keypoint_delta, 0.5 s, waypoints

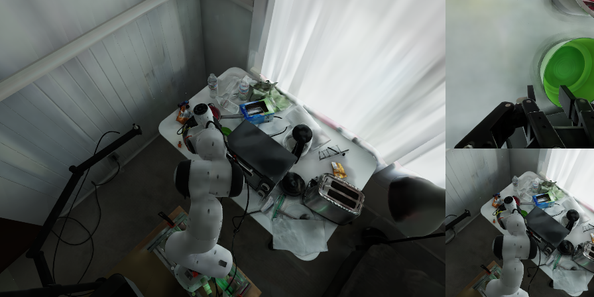R -49 1170 667, 15 98 12, 74 -19 65, 35. Camera 1268, 0 89 45, 100 0 0

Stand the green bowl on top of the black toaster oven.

R510555509502499507496500501
